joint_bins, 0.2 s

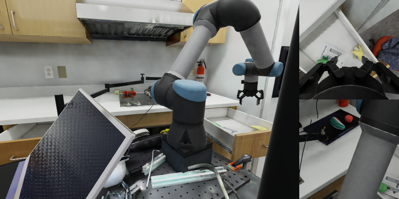R joints -179 -55 94 -134 -92 -37, 136 -671 241, -3 -9 -100, -79 -60 8, 85. Camera -387 362 503, 86 -45 -24, -46 -89 0

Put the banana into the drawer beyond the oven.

119 137 129 120 122 130 254
